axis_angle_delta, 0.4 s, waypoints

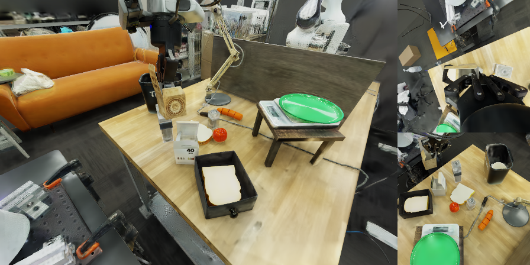R 445 -55 248, -33 -19 -92, 38 87 -32, 7. Camera 197 -385 445, 59 50 -63, 65 -76 1

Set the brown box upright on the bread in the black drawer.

position: 1.3 -9.6 -3.4; rotation: 0.12 -0.15 -0.98 7.7; gripper: 0.7
